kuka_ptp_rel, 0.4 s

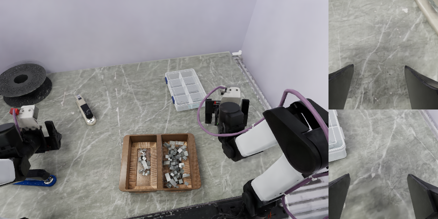R joints 10 87 13 55 29 0, 342 -330 62, 90 -34 -27, -32 -94 14, 88. L joints 8 85 20 37 13 4, 355 316 41, 89 -11 -45, -10 -99 5, 78. Camera -137 -12 711, 62 -11 -77, -18 -98 0

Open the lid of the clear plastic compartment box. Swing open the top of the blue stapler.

R: PTP_REL {A1 12.68, A2 5.05, A3 18.00, A4 -19.26, A5 5.96, A6 -15.17}
R: GRIP(76.7)
L: PTP_REL {A1 -2.56, A2 -9.40, A3 12.43, A4 -32.31, A5 -10.73, A6 -13.91}
L: GRIP(64.7)
